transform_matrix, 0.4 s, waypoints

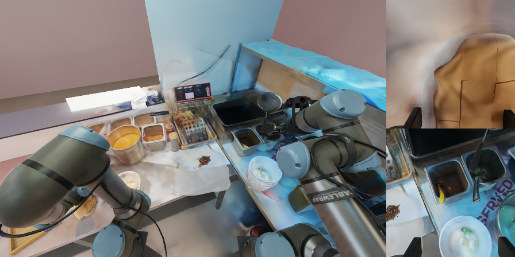R 380 -369 441, 50 -1 -87, -2 -100 0, 87. L 229 611 10, -3 3 -100, -77 63 5, 88. Camera -81 -22 935, 70 4 -71, 4 -100 -1
right matrix: 0.868 -0.020 0.497 0.380 -0.018 -1.000 -0.010 -0.369 0.497 0.000 -0.868 0.441; gripper: 0.087
left matrix: -0.634 -0.772 -0.033 0.229 -0.773 0.633 0.031 0.611 -0.003 0.045 -0.999 0.010; gripper: 0.088

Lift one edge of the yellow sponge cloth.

left matrix: -0.634 -0.773 -0.033 0.216 -0.773 0.633 0.031 0.628 -0.003 0.045 -0.999 0.013
